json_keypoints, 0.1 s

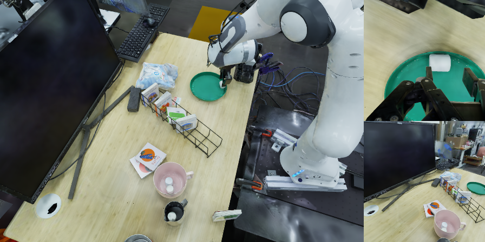R 379 -315 56, 0 2 -100, -44 90 2, 47. Camera 319 494 972, 17 -49 -85, -95 -32 0
{"arm": {"points": [378.4, -318.2, 175.7, 393.3, -345.7, 55.0, 363.8, -285.2, 56.4]}}

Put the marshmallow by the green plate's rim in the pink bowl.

{"arm": {"points": [382.0, -321.8, 153.8, 397.1, -351.7, 33.8, 367.1, -291.6, 33.8]}}
